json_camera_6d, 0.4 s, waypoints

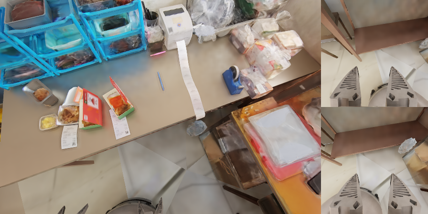R -58 550 769, -8 -15 99, 99 -11 6, 119. L -481 567 748, -3 -17 98, 100 -9 1, 119. Base. Camera 725, 0 -36 -93
{"right": {"position": [-0.058, 0.550, 0.769], "rotation": [-0.101, -0.983, -0.154, 0.992, -0.111, 0.061], "gripper": 0.119}, "left": {"position": [-0.481, 0.567, 0.748], "rotation": [-0.082, -0.981, -0.175, 0.996, -0.086, 0.012], "gripper": 0.119}, "base": [0.000, 0.000, 0.000]}

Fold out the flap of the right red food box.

{"right": {"position": [-0.058, 0.551, 0.769], "rotation": [-0.101, -0.983, -0.153, 0.992, -0.111, 0.061], "gripper": 0.119}, "left": {"position": [-0.481, 0.568, 0.748], "rotation": [-0.082, -0.981, -0.174, 0.996, -0.086, 0.012], "gripper": 0.119}, "base": [0.020, -0.005, 0.020]}
